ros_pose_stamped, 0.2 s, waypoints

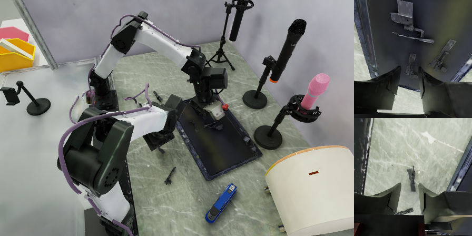R 174 -57 42, -19 46 -87, 94 34 -3, 44. L 400 45 34, 21 -23 -95, -94 -32 -13, 41. Camera 118 -482 741, 19 59 -79, 96 -29 1
right_pose: {position: {x: 0.1741, y: -0.0567, z: 0.0418}, orientation: {x: -0.558, y: -0.789, z: -0.135, w: 0.217}}
right_gripper: {position: 0.0440}
left_pose: {position: {x: 0.4001, y: 0.0455, z: 0.0336}, orientation: {x: 0.796, y: -0.584, z: 0.155, w: 0.030}}
left_gripper: {position: 0.0412}

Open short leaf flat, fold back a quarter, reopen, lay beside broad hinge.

left_pose: {position: {x: 0.3993, y: 0.0452, z: 0.0349}, orientation: {x: 0.797, y: -0.583, z: 0.153, w: 0.030}}
left_gripper: {position: 0.0416}
